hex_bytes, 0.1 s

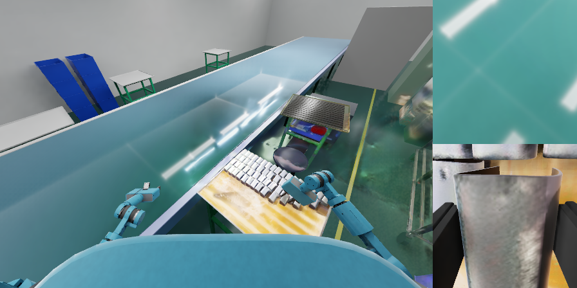R 384 822 413, -20 96 19, 71 28 -65, 40. L -417 809 477, -1 68 74, 100 0 1, 72. Base. Camera 905, -2 68 73, 100 3 0

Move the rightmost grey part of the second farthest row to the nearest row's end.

80F8068077FE8148077EF800800800800800800000800800800
